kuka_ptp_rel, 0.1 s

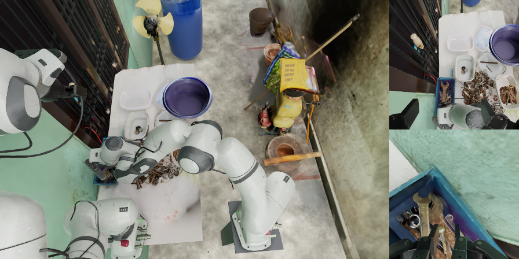R joints 45 50 24 -92 -23 163 -60, 294 436 68, 5 46 -89, 66 65 37, 26. L joints 4 -50 3 -122 0 98 8, 344 350 616, 45 -1 -89, -4 -100 -1, 88. Camera -141 -42 1197, 49 -2 -87, -7 -100 -2

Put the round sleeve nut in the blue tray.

R: PTP_REL {A1 -1.70, A2 -3.84, A3 0.98, A4 -4.02, A5 0.23, A6 -0.57, A7 0.04}
R: GRIP(25.4)
